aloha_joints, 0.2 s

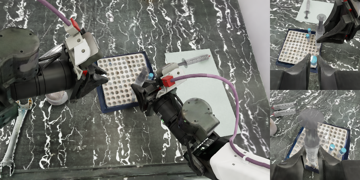R joints 40 76 18 49 4 2, 294 -73 142, 80 58 -14, 59 -81 -1, 21. L joints -37 69 46 5 26 9, 265 19 229, 42 -86 -28, -90 -44 -1, 14. Camera 23 15 703, 41 -13 -90, 1 -99 14
[-0.643, 1.213, 0.808, 0.085, 0.460, 0.150, 0.15, 0.694, 1.321, 0.320, 0.858, 0.062, 0.028, 0.23]

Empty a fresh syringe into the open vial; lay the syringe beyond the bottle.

[-0.643, 1.213, 0.808, 0.085, 0.460, 0.150, 0.00, 0.694, 1.320, 0.320, 0.858, 0.062, 0.028, 0.00]
